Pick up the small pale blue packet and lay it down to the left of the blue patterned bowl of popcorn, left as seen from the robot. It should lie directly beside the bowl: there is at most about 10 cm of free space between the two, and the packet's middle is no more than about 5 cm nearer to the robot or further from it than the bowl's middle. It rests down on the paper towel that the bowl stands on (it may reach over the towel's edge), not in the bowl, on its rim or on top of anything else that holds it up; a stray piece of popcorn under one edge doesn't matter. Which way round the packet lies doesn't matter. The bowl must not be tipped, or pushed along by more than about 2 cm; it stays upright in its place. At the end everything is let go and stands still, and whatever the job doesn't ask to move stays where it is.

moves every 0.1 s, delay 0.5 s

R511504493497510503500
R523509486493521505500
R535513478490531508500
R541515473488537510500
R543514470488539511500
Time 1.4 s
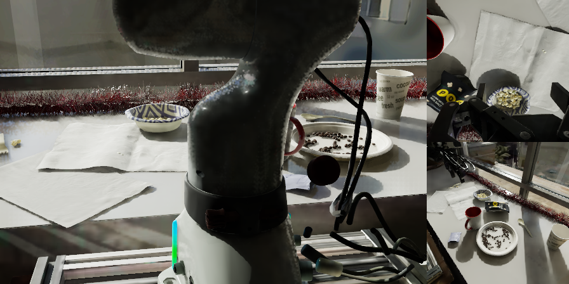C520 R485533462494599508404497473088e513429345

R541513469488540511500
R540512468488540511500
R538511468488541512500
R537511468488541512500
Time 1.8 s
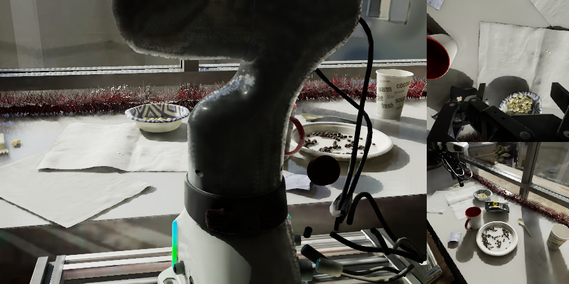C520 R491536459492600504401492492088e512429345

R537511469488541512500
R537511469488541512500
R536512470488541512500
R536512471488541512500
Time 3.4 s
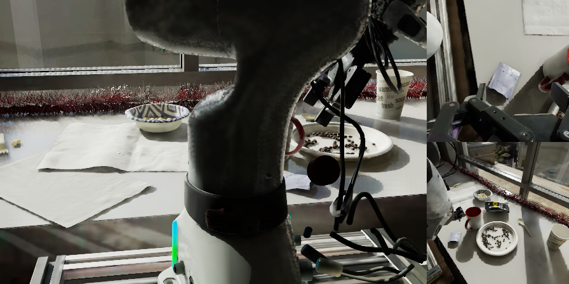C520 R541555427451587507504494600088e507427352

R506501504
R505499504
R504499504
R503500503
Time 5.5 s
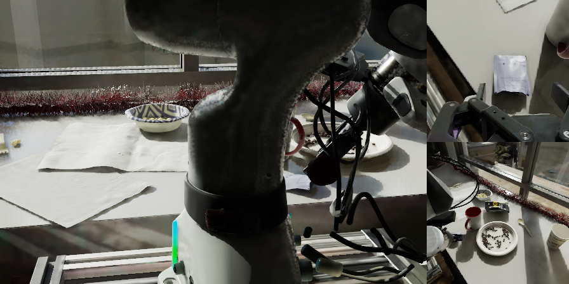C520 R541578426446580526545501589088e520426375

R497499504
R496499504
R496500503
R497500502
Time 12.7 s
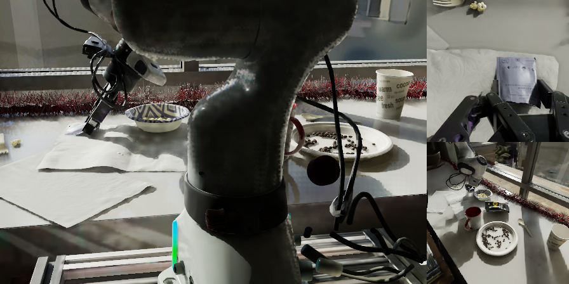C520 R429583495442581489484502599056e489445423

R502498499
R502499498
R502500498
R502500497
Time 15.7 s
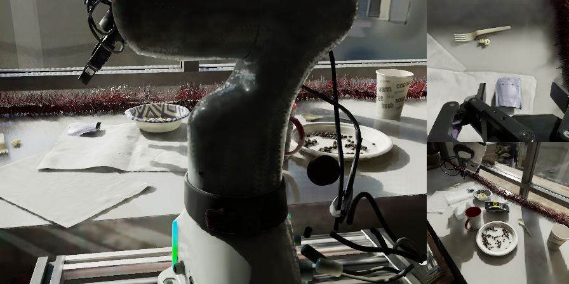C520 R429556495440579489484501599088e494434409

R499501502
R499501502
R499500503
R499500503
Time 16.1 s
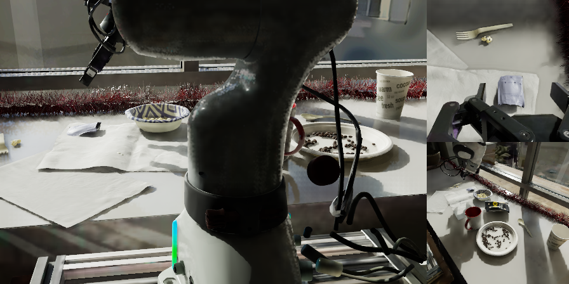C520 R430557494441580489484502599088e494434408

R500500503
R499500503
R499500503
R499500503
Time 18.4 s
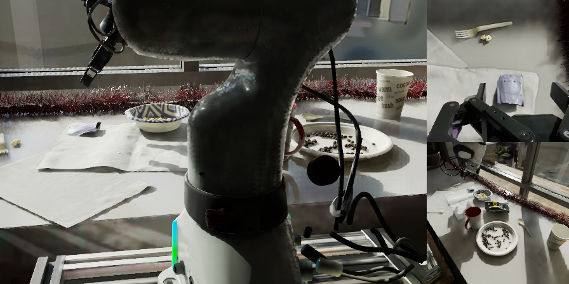C520 R430557495442581489484503599088e494434409

hold
hold
hold
hold
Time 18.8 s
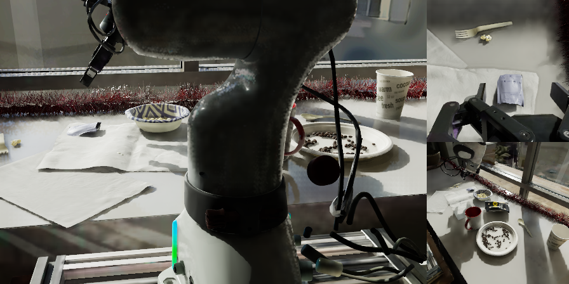C520 R430557495442581489484503599088e494434409

done
